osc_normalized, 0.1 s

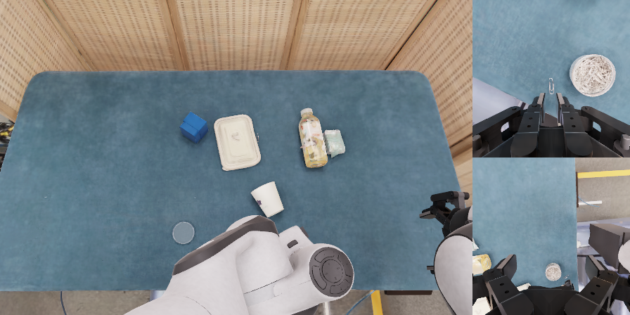R 334 -358 299, -2 0 -100, -100 1 2, 85. L 265 -150 63, -1 0 -100, 56 -83 -1, 15. Camera 256 -14 853, 36 3 -93, 8 -100 0

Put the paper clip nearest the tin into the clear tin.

[0.000, 0.000, 0.000, 0.000, 0.000, 0.000, -1.00, -0.012, 0.005, -0.009, 0.000, 0.000, 0.034, 0.64]
